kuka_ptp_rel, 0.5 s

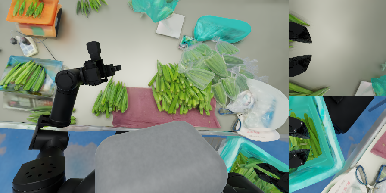R joints 70 -25 -59 -95 -4 -11 71, -1 -588 73, 29 24 -93, 64 -76 0, 23. L joints -22 32 -12 -107 108 59 71, 516 186 155, 55 -17 -82, 7 -97 25, 27. Camera 153 11 862, 27 1 -96, 3 -100 0

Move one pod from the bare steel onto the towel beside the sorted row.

R: GRIP(23.8)
L: PTP_REL {A1 -2.59, A2 -17.38, A3 -9.05, A4 9.70, A5 -15.05, A6 -13.01, A7 -4.26}
L: GRIP(26.4)
